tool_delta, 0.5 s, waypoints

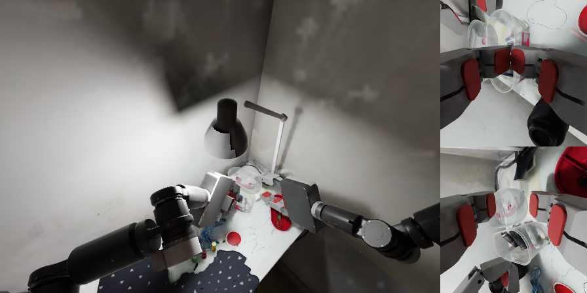R 172 691 454, -38 62 68, 28 78 -56, 60. L 57 684 393, 36 81 46, -42 58 -70, 7. Base. Camera 757, 1 72 69, 100 -1 0

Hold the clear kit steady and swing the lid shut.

R500506505500500500499 L498503505500500500499 B500500500
